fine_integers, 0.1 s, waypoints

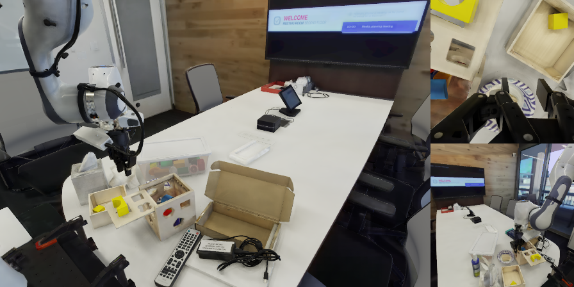R 415 187 192, -1 3 -100, -7 100 3, 38. Camera 75 -490 636, 69 56 -45, 62 -78 -2
41499,18687,19170,1155,-31259,-438,3783

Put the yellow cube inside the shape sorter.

37285,27325,12849,1897,-29025,-1014,3767
